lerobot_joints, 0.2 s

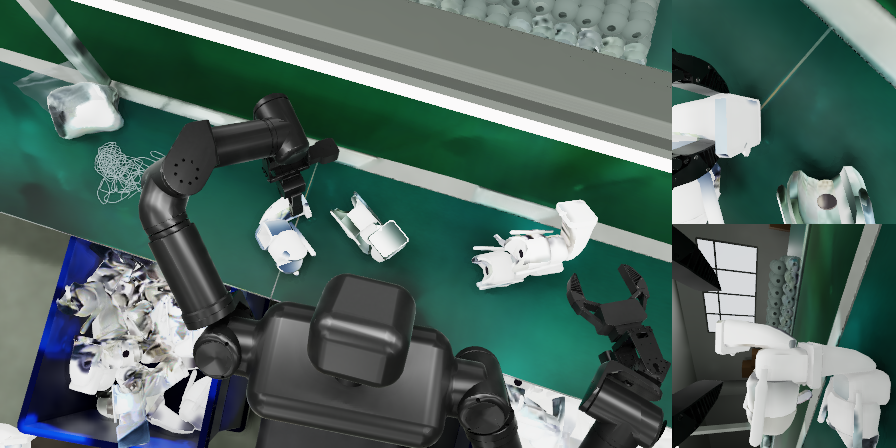R joints 49 -28 -81 -140 121 -42 -44, 295 -457 270, 89 33 -32, -36 93 -4, 94. L joints 58 148 45 -100 107 66 -14, 363 213 52, -24 -2 -97, -78 -60 20, 49. Camera 3 24 1422, 23 5 -97, 19 -98 0
{"right_j1.pos": 49.1, "right_j2.pos": -27.7, "right_j3.pos": -81.4, "right_j4.pos": -139.5, "right_j5.pos": 121.1, "right_j6.pos": -42.1, "right_j7.pos": -43.6, "right_grip.pos": 100, "left_j1.pos": 58.4, "left_j2.pos": 147.7, "left_j3.pos": 44.5, "left_j4.pos": -100.2, "left_j5.pos": 107.0, "left_j6.pos": 66.4, "left_j7.pos": -13.7, "left_grip.pos": 52}

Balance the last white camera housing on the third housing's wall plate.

{"right_j1.pos": 49.1, "right_j2.pos": -27.7, "right_j3.pos": -81.4, "right_j4.pos": -139.5, "right_j5.pos": 121.1, "right_j6.pos": -42.1, "right_j7.pos": -43.6, "right_grip.pos": 100, "left_j1.pos": 54.6, "left_j2.pos": 145.2, "left_j3.pos": 45.9, "left_j4.pos": -102.7, "left_j5.pos": 105.8, "left_j6.pos": 67.5, "left_j7.pos": -17.3, "left_grip.pos": 7}
